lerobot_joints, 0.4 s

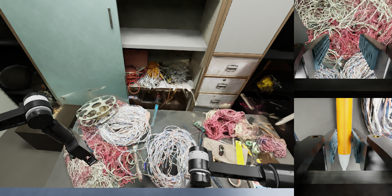R joints -48 58 -106 43 79 6, 224 -156 38, 0 0 -100, 96 -29 0, 21. L joints 14 26 -117 102 -72 -4, 380 250 178, 12 -13 -99, 77 64 1, 49. Torso joints 351. Base. Camera 107 -1 836, 71 0 -70, 0 -100 0
{"right_j1.pos": -48.3, "right_j2.pos": 58.0, "right_j3.pos": -106.4, "right_j4.pos": 43.0, "right_j5.pos": 78.7, "right_j6.pos": 6.3, "right_grip.pos": 24, "left_j1.pos": 14.0, "left_j2.pos": 25.5, "left_j3.pos": -117.4, "left_j4.pos": 102.4, "left_j5.pos": -71.8, "left_j6.pos": -3.9, "left_grip.pos": 58, "t1.pos": 350.9, "forward.pos": 0.0, "left.pos": 0.0, "turn_left.pos": 0.0}

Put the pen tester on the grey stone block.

{"right_j1.pos": -45.1, "right_j2.pos": 57.1, "right_j3.pos": -109.6, "right_j4.pos": 45.9, "right_j5.pos": 80.9, "right_j6.pos": 7.4, "right_grip.pos": 12, "left_j1.pos": 14.0, "left_j2.pos": 25.5, "left_j3.pos": -117.4, "left_j4.pos": 102.4, "left_j5.pos": -71.8, "left_j6.pos": -3.9, "left_grip.pos": 60, "t1.pos": 350.9, "forward.pos": 0.0, "left.pos": 0.0, "turn_left.pos": 0.0}
